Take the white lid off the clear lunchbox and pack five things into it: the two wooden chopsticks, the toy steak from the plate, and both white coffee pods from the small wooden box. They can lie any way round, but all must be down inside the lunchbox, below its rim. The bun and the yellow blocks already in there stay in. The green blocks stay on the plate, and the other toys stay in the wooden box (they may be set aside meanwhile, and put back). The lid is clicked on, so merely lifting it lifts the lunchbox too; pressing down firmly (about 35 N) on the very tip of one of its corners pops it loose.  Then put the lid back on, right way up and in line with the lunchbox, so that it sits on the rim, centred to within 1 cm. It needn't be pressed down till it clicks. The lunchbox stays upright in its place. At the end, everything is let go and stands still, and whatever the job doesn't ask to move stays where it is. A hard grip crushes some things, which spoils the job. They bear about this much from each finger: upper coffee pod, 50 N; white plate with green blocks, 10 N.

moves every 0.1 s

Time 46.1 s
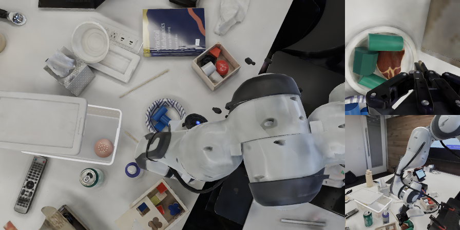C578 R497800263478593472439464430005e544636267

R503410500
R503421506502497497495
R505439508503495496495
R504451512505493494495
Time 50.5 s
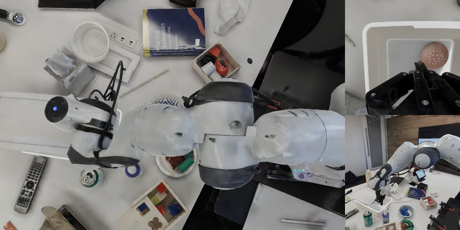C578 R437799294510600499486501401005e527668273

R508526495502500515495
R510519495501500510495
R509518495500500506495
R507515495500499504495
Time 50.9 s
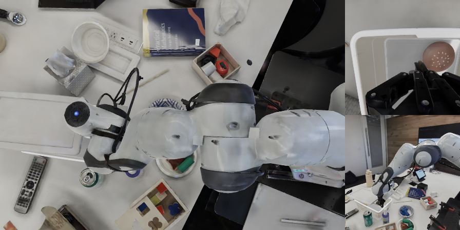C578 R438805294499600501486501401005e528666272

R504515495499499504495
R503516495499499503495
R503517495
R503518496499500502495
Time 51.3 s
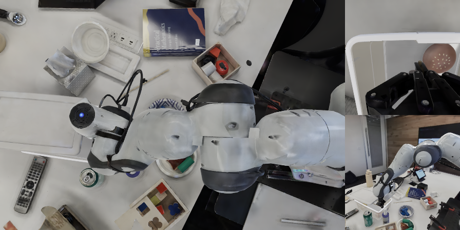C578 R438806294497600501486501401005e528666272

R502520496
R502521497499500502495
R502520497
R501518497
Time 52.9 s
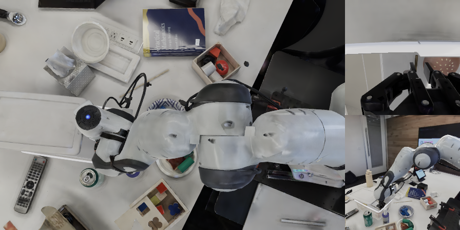C578 R438812293494600501487500401022e527669273

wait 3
R501486500
R501471500
R501449500
R504429500
R511415501
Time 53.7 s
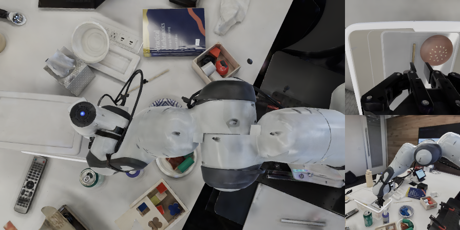C578 R434801294492600500487499401022e529664273

R518409501
R522432500501499497500
R533452510501496497500
R542470521502493497500
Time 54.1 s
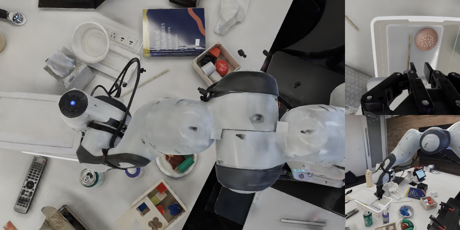C578 R435782295491600499488498401022e534650273

R547479530502491496500
R548487535502489497500
R547493537502488499500
R546499537502488500500
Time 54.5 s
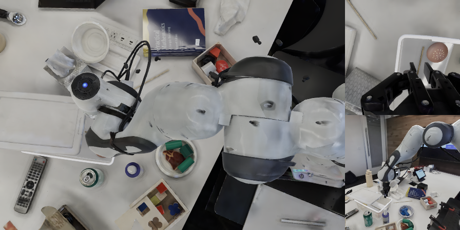C578 R445780305494600498498498400022e538644277

R538500525501490500500
R536501523501490500500
R535500524501489501500
R537501528501488502500
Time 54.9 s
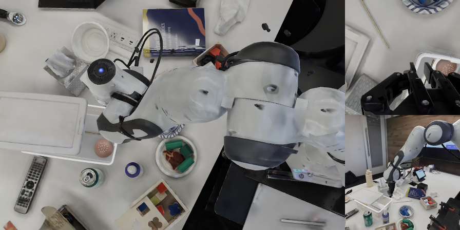C578 R453784315494600498508498400022e539642283

R532499522501491501500
R533499524501491501500
R533500524501490501500
R536501527501489502500
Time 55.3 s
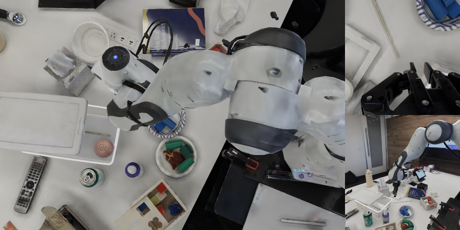C578 R461786323494600497518498402022e541642289

R531499522500491502500
R532500524500491502500
R533500525500490502500
R535501527501489502500
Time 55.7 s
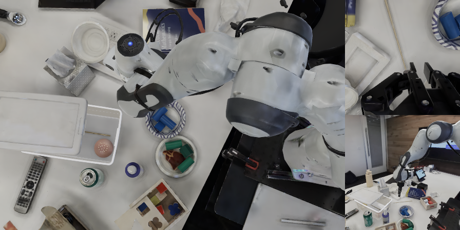C578 R468790333493600496527498404022e543641296

R530499521501491501500
R530499522501491501500
R530500523501490501500
R533502527501489502500
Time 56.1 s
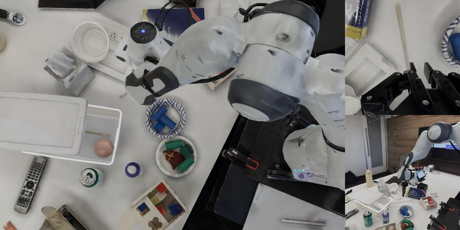C578 R476792341493600495536498407022e545641302

R529501522501491502500
R529504523501491501500
R527505521502491501500
R525507520502491501500
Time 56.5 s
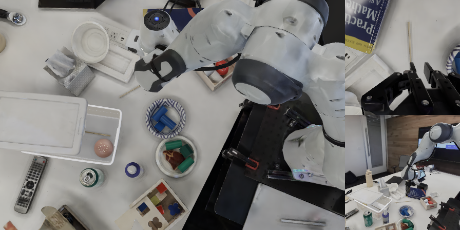C578 R483794349492599493544498410022e549642309

R523508518502492501500
R519507513502493501500
R513509508502495500500
R509511503502497500500
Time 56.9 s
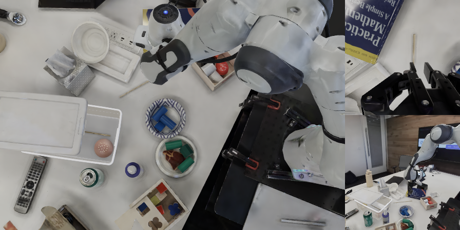C578 R488796354491599493549498413022e550643313

R506512500502498500500
R504512500503498500500
R503511501502498500500
R503510502
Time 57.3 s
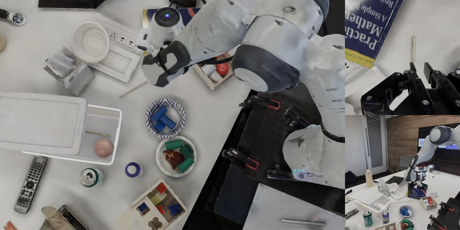C578 R489800353491599493550498413022e550645315

R502509503
R501508504
R501505504
R500503504
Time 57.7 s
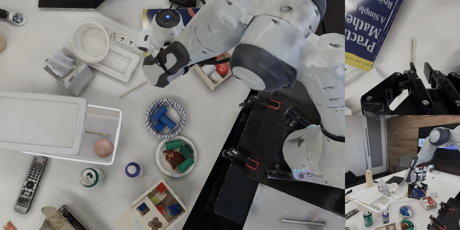C578 R489802353492599492550498413022e549646315

R500501503
R500500503
R501500503
R501500503
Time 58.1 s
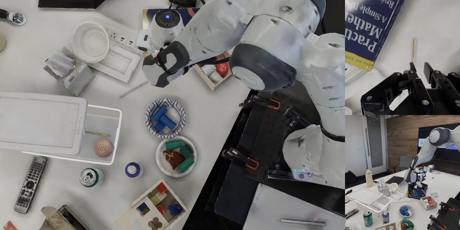C578 R489802354491599493550498414022e549647316

R501500502
hold
hold
R502500499
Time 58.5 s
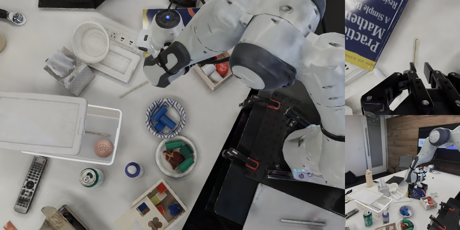C578 R489802354491599494551499414022e549647316

R502500498
R502500498
R502500498
R502499499
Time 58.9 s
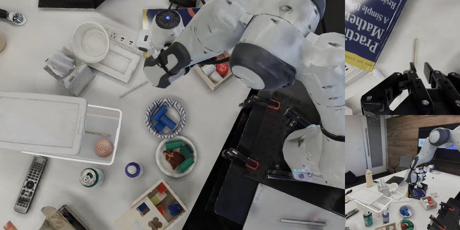C578 R489802354491599494551499414022e549647316

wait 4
R504507502
R508515504
R507523504
R505528503
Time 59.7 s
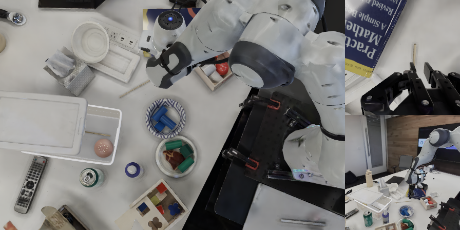C578 R491805354492599494549499413022e549648317

R501527502
R497524502
R494521503
R493518505
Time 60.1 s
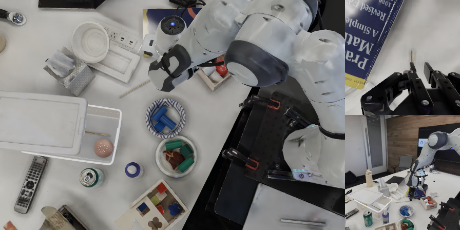C578 R493811354492600494549499413022e548652319

R493514505
R493513506
R494513505
R494514505
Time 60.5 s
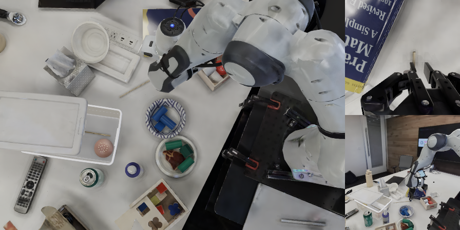C578 R493813354492600494549499413022e547654320

R494515504
R495513504
R495511505
R495508505
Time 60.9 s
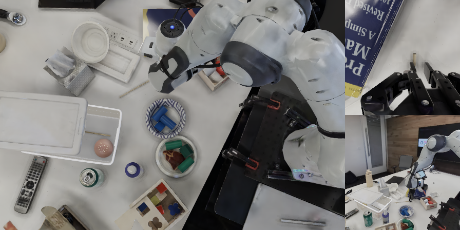C578 R493815354492600494549499413022e547656320

R495506505
R495505504
R495505504
R496505503
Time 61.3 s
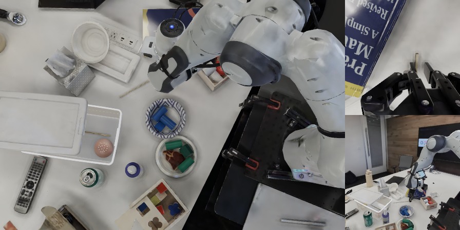C578 R492816355492599495550499413022e546657321

R497505502
R498503501
hold
hold
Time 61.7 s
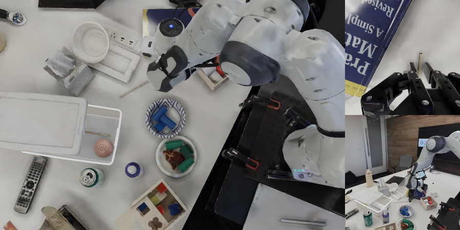C578 R491816355491599495551500414022e546658321

R501502498
R501502498
R501502498
R501502498500500499478
R501502498500500499478
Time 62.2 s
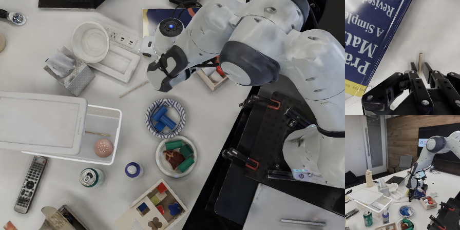C578 R491816355491599495551500414014e546658321

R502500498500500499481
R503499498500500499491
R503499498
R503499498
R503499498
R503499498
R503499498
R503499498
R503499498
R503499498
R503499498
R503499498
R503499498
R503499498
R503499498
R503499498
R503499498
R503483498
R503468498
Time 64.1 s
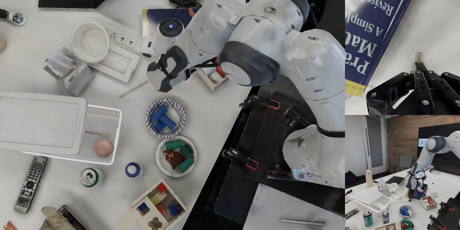C578 R491816355491599495551500414003e547657320

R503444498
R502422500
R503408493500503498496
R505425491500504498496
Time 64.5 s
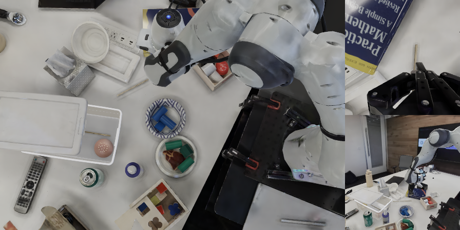C578 R489801356492599494551499414000e550646316

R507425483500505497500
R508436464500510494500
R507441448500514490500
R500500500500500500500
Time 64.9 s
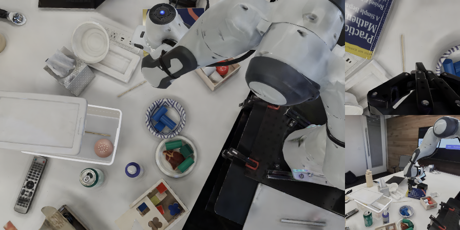C578 R489785347496600494545496411000e553635306

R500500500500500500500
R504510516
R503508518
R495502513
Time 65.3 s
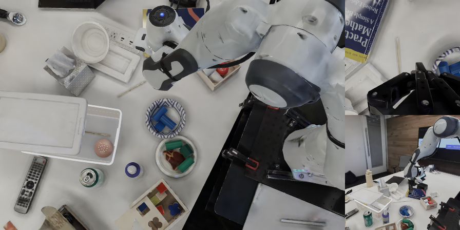C578 R492787347499600493545494411000e553634305

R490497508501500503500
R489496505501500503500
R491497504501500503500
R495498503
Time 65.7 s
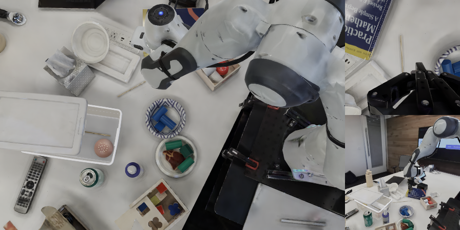C578 R490786348497600494545496411000e553635306

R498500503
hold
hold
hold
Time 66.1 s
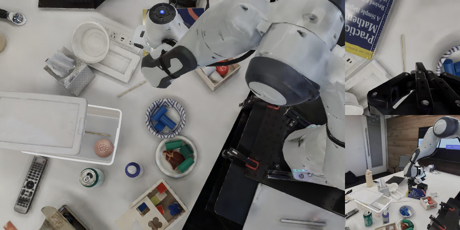C578 R490786349496600494545496411000e553635306

hold
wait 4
R499510506500499501522
R499519512501498503522
R498528516501497504520
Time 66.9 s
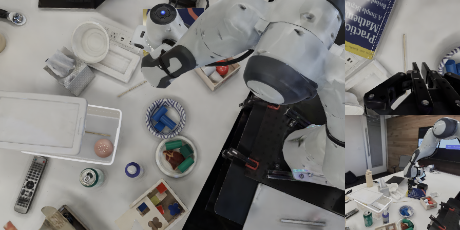C578 R489788350494600494546497411017e552636308

R499531518501497503510
R498529517500497503500
R496524514500497503500
R495517510500498502500
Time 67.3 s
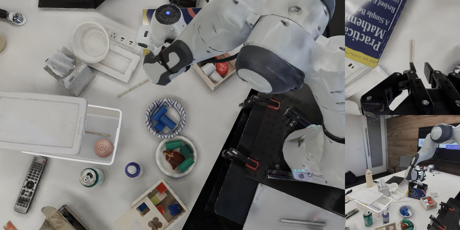C578 R490797355492599494549499413022e551642314

R496513508
R496510506500499502500
R496509505
R497509505500499502500
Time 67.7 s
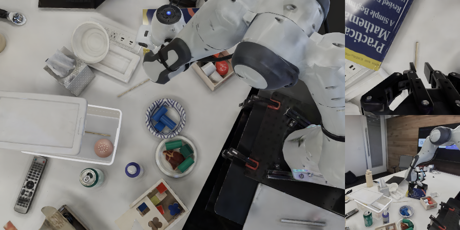C578 R489800357490599495549500413022e550646316

R498509506
R499509506500498501500
R499507504
R499505502
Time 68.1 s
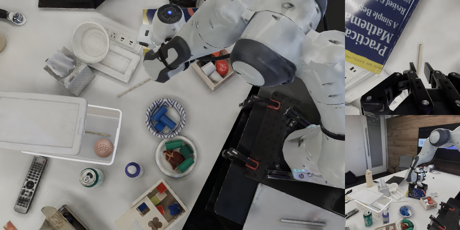C578 R489802358489599495550501414022e550648318

R499503501
hold
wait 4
R502508495
R503516490
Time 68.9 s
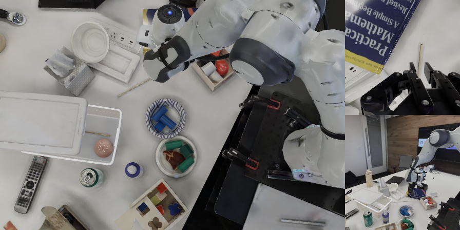C578 R488803358489599494551501414022e550649318

R503523491
R503526493
R502523497
R500519500
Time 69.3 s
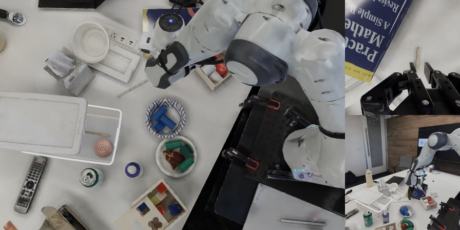C578 R489810356489599494551500414022e548653320

R499515502
R498512502
R498508501
R498508501
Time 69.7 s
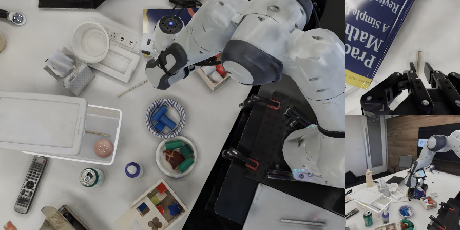C578 R489814356489599494551501414022e547656321

R499508501
R499509500
R500510500
R500507500
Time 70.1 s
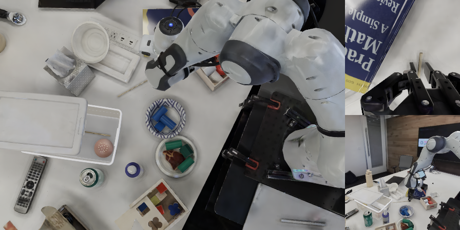C578 R489816356489599494551501414022e546658321

R499504500
R499502501
R500502500
R500502500
R500502500
R500502500
R500502500
R501502500
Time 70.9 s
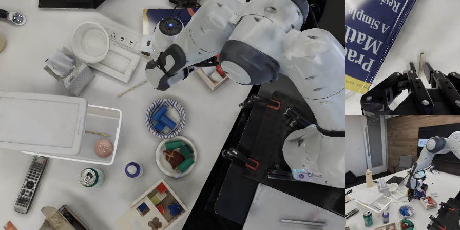C578 R489816356489599494551501414022e546659322

R501502500500500500477
R501502500500500500477
R501501499500500500480
R502498499500500500491
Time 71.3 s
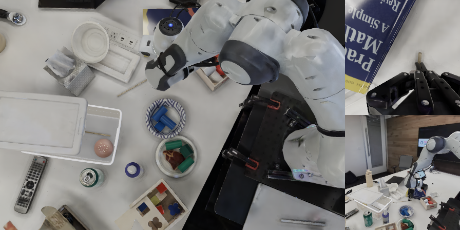C578 R489816356489599494551501414003e546659322

R502498499
R502498499
R502498499
R502498499
R502498499
R502498499
R502498499
R502498499
R502498499
R502498499
R502498499
R502498499
R502498499
R502498499
R502498499
R502484499
R502469499
